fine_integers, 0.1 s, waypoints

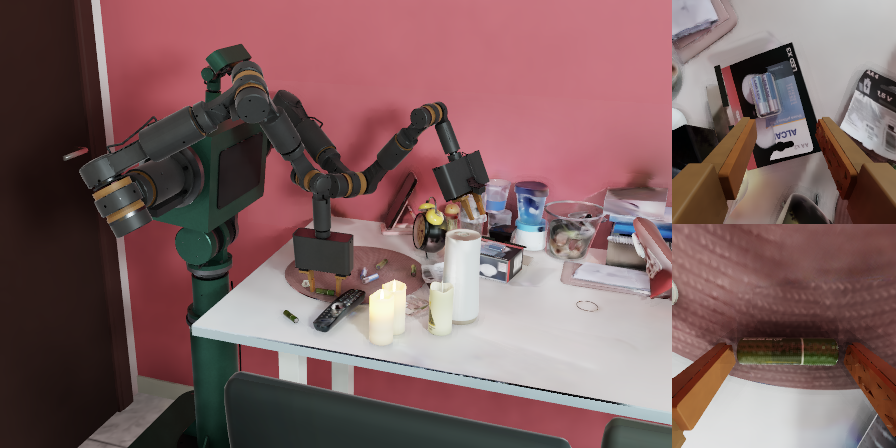R 342 -79 21, 0 10 -99, 100 0 0, 60. L 651 204 163, 43 -12 -89, -50 -86 -13, 33. Camera 954 -1676 814, -32 88 -34, 94 34 0
34162,-7901,2094,-21717,-21620,-1096,5995,65113,20361,16321,-29362,8428,-7242,3337

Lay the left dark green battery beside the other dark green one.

34206,-7910,2108,-21662,-21739,-977,5731,65091,20483,15927,-29422,8301,-7167,3200
